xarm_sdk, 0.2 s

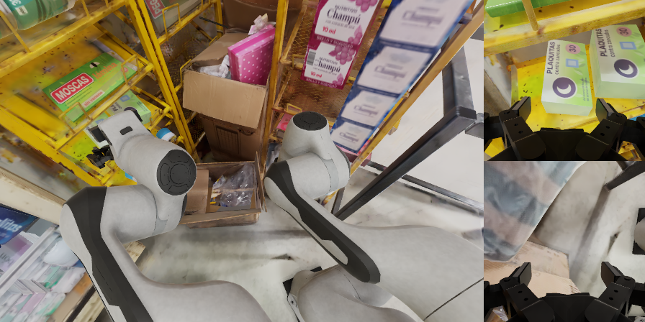R 325 -222 314, -1 -1 -100, -100 -2 1, 85. L 516 221 530, 75 50 -44, 49 -86 -15, 80. Camera 93 16 952, 50 -18 -84, -34 -94 0
right.set_servo_cartesian([324.9, -221.9, 313.6, 179.6, -0.3, -88.6])
right.set_gripper_position(850)
left.set_servo_cartesian([516.3, 221.2, 530.1, -161.7, -62.4, 13.3])
left.set_gripper_position(799)

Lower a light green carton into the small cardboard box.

left.set_servo_cartesian([528.4, 225.7, 524.1, -161.6, -62.5, 13.2])
left.set_gripper_position(800)
